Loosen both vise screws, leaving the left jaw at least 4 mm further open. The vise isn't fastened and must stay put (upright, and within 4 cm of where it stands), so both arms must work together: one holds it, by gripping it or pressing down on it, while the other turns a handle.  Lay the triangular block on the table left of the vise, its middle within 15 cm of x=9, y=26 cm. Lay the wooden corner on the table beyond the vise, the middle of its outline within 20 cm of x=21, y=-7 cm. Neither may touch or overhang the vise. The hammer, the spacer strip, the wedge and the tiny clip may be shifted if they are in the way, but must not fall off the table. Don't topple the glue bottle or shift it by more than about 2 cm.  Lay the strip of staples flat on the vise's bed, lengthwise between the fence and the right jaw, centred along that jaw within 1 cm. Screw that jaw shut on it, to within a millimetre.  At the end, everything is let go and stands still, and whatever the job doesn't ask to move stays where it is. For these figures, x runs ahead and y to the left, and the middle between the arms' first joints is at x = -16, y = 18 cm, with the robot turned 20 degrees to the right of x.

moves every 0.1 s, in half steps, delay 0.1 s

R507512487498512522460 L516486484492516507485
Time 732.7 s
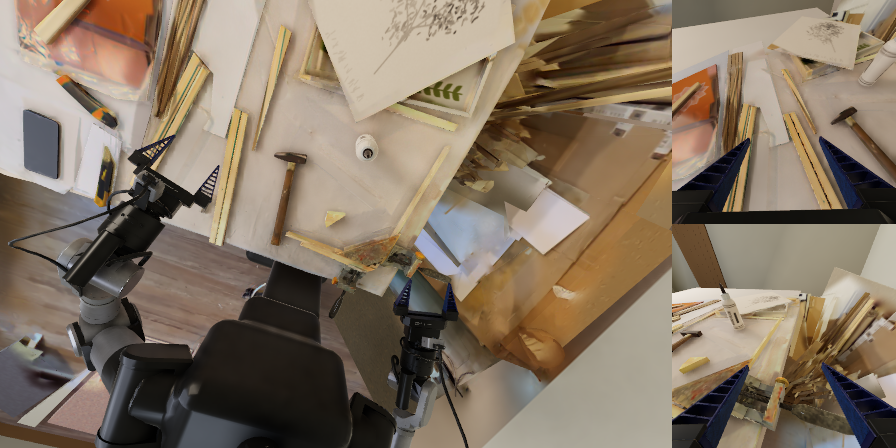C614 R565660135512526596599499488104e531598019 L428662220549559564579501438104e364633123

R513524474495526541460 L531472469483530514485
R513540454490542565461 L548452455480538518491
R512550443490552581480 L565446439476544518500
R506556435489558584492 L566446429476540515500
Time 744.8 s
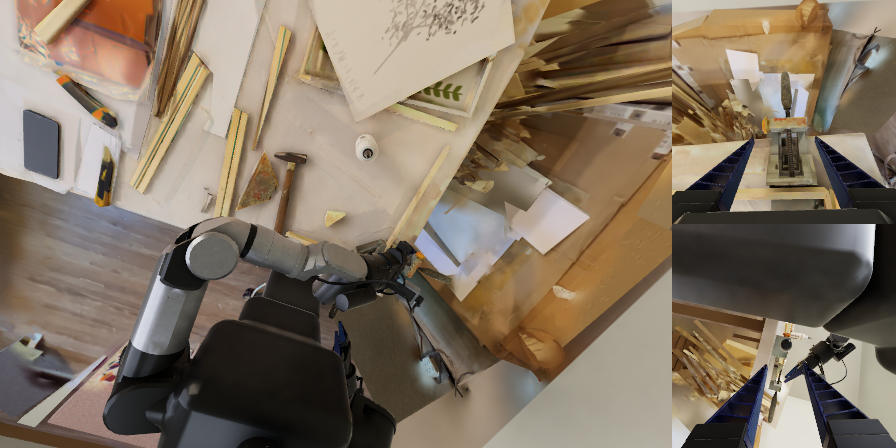C614 R505680078483518597477404513051e507606020 L555679135570563467457501410097e451614186

L533530486
L529528491
L523522492
L511510496
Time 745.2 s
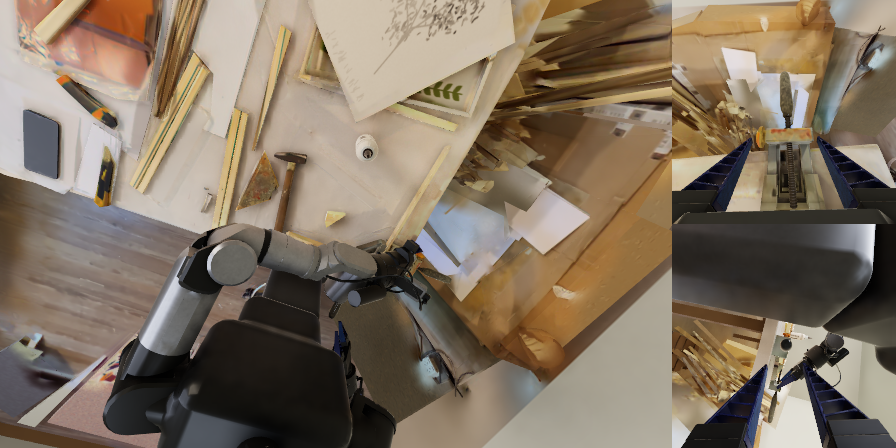C614 R505680078483518597477404513051e507606020 L561684133570563467457500410098e455616182

L504502498
hold
hold
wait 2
R496502514507504517489 L500500500500500500460
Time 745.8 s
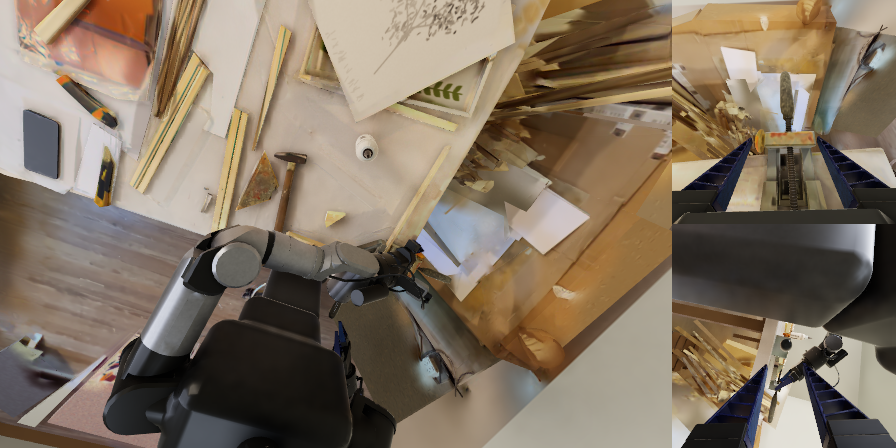C614 R505680078483518597477404513051e508608021 L562685133570563467457500410098e456616181

R495506528514506533489 L500500500500500500460
R489510547524508555494 L500500500500500500466
R488512557531510569500e490602549 L500500500502500499473
R487508555532512576500e479602562 L500500500502500499473
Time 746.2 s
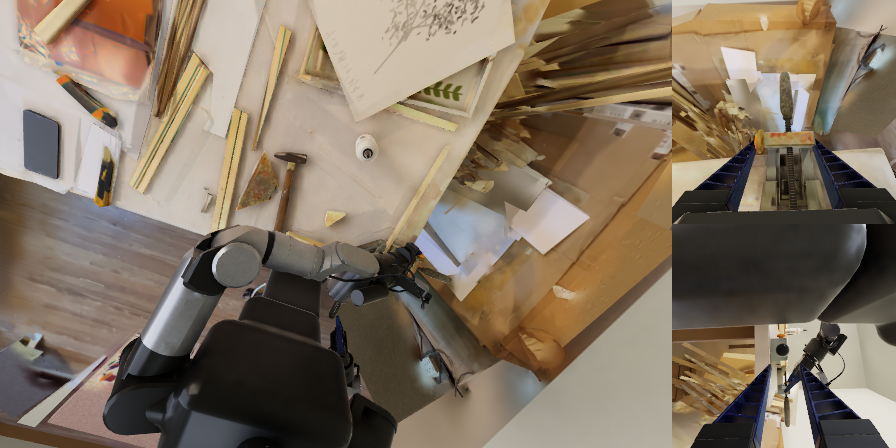C614 R503681087487495599516401497041e508620026 L562685133570563467457500410079e456616181

R492504548531512577500 L499500498500500500473
R494500531523508563500
R494500519517504548500
R498500505509502525500
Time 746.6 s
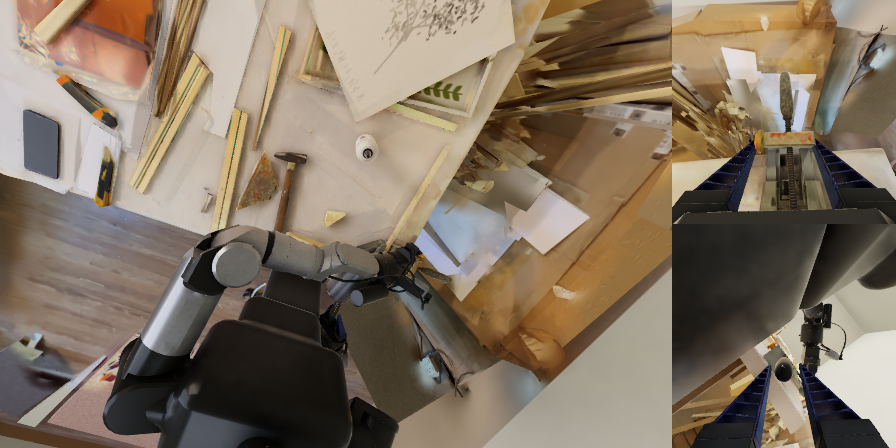C614 R503681094502475597557421478041e505634036 L562685133570563467457500410079e456617181

R495502503504500507500
R496500497e493498499
Re488496500
R503500496
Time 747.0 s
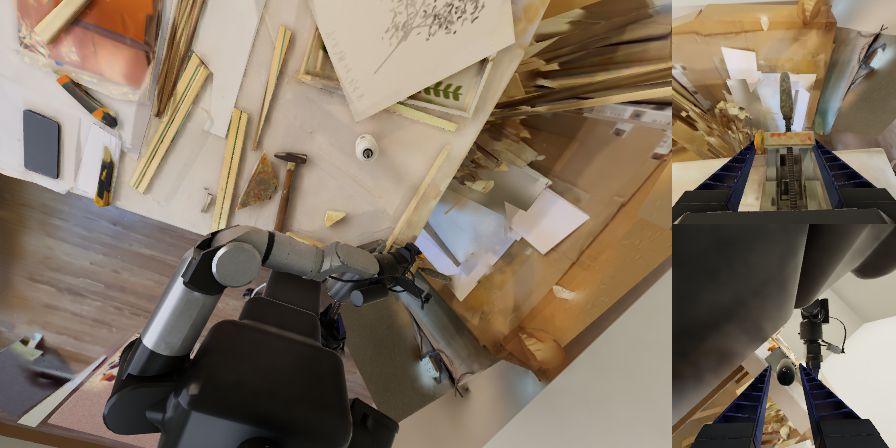C614 R502681094503474597560423478041e506636037 L562685133570563467457500410079e456617181

hold
hold
hold
hold
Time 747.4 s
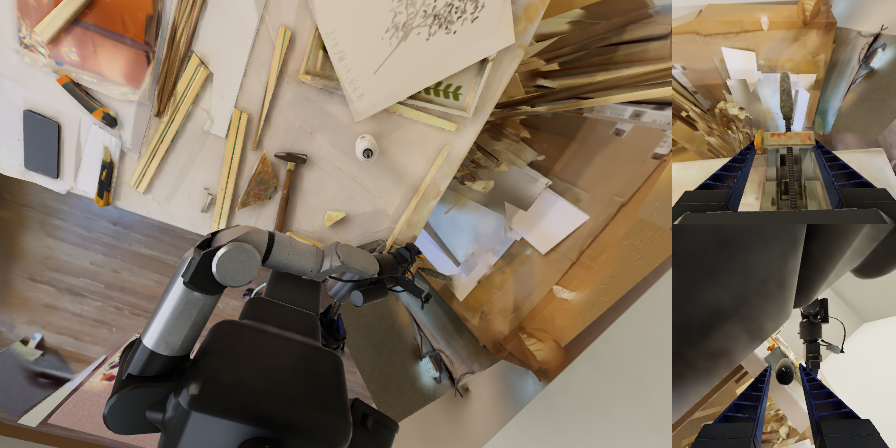C614 R502681094503474597560423478041e506636037 L562685133570563467457500410079e456617181

hold
hold
R502500499499500498473
R502500499498500496473
